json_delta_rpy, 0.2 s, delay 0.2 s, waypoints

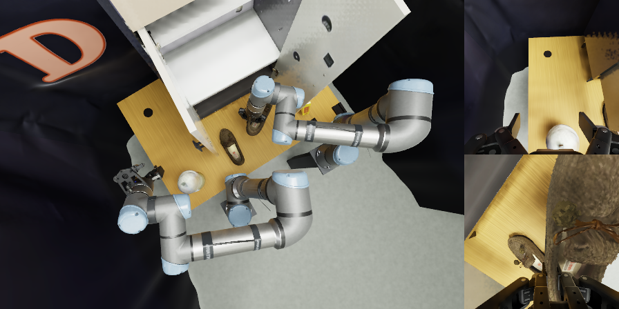R 380 33 248, -12 17 -98, -74 -67 -3, 15. L 375 531 430, 48 0 -88, 0 -100 0, 87. Camera 204 233 1288, 7 -4 -100, -50 -87 0

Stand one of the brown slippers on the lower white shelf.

{"right": {"position": {"x": 68.3, "y": 18.3, "z": 90.0}, "rotation": {"roll": 4.6, "pitch": 2.4, "yaw": -34.1}, "grip": 0.00}}
